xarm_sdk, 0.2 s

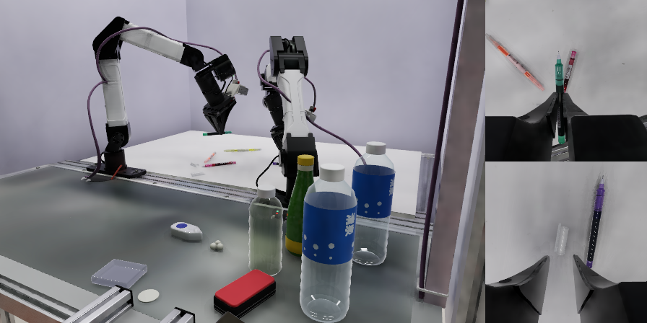R 370 -120 45, 13 -40 -91, -95 -32 0, 32. L 243 59 123, 49 -18 -85, -38 -93 -2, 9. Camera -770 -561 325, 85 45 -26, 47 -88 0
right.set_servo_cartesian([369.8, -120.1, 45.2, 179.7, -25.0, -71.4])
right.set_gripper_position(314)
left.set_servo_cartesian([242.7, 58.7, 122.9, -179.0, -31.4, -22.7])
left.set_gripper_position(86)

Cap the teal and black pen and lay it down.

right.set_servo_cartesian([371.6, -119.3, 38.2, 180.3, -24.5, -71.2])
right.set_gripper_position(319)
left.set_servo_cartesian([243.2, 57.8, 122.7, -178.9, -31.4, -22.7])
left.set_gripper_position(0)
